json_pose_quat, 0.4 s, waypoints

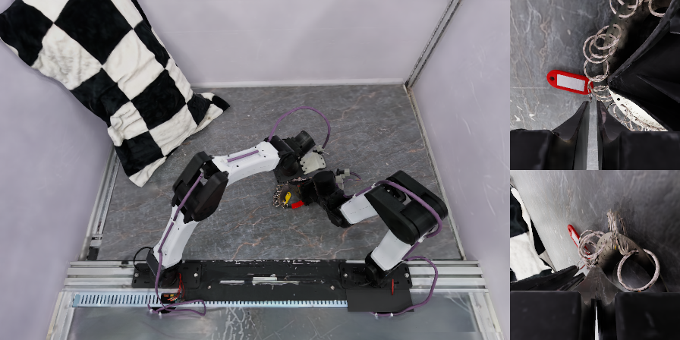R 297 -83 15, 73 37 -57, -52 -24 -82, 0. L 311 -49 30, 23 -23 -95, -95 -26 -17, 6. Camera -167 14 956, 48 3 -88, 1 -100 -3
{"right": {"position": [0.297, -0.083, 0.015], "rotation": [0.396, -0.750, 0.474, -0.239], "gripper": 0.000}, "left": {"position": [0.311, -0.049, 0.030], "rotation": [0.021, 0.777, -0.608, 0.164], "gripper": 0.006}}

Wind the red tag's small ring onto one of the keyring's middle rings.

{"right": {"position": [0.291, -0.087, 0.006], "rotation": [0.377, -0.759, 0.477, -0.231]}, "left": {"position": [0.313, -0.052, 0.029], "rotation": [0.022, 0.777, -0.606, 0.170], "gripper": 0.007}}
